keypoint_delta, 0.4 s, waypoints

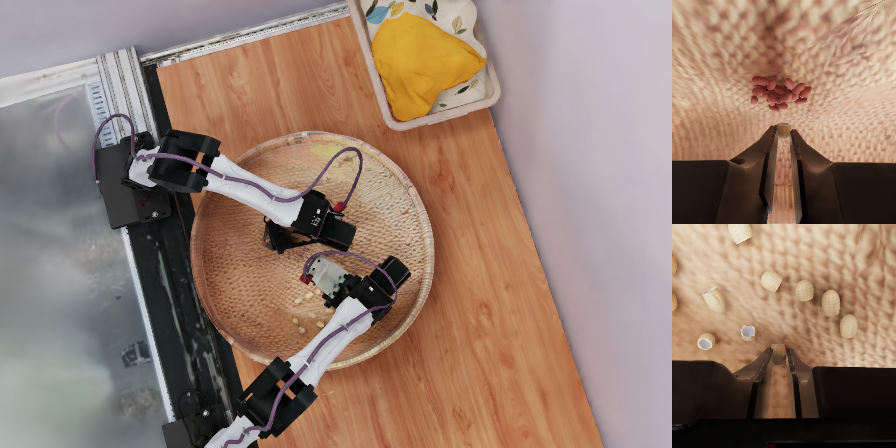R 69 1466 59, -23 96 13, 52 0 85, 12. L -113 1441 192, -22 97 -4, 25 1 -97, 12. Camera 1493, 2 99 16, 100 -2 0

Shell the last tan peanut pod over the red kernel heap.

R494483492485496478497501497 L500500500499500504501500496
